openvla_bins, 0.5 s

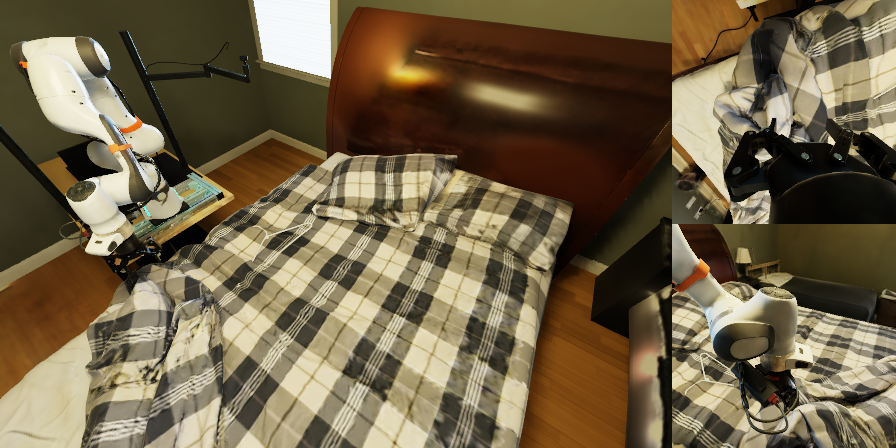R -666 151 979, 1 70 72, 79 -45 42, 85. Camera 1053, 0 -70 -72

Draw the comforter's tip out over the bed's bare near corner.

116 138 116 129 130 129 254
